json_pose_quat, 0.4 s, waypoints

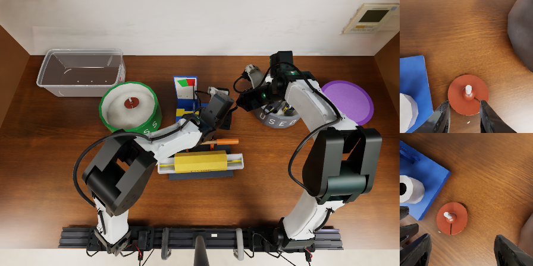R 448 -153 128, 30 44 -85, 52 -82 -24, 54. L 415 -74 91, 61 -31 -73, -25 -95 20, 26. Camera 43 1 785, 39 1 -92, 1 -100 0
{"right": {"position": [0.448, -0.153, 0.128], "rotation": [0.180, -0.931, -0.240, -0.209], "gripper": 0.054}, "left": {"position": [0.415, -0.074, 0.091], "rotation": [0.138, 0.926, -0.084, 0.343], "gripper": 0.026}}

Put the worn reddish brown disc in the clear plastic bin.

{"right": {"position": [0.446, -0.196, 0.142], "rotation": [0.108, -0.968, -0.040, -0.223], "gripper": 0.055}, "left": {"position": [0.419, -0.084, 0.065], "rotation": [0.130, 0.933, -0.086, 0.325]}}
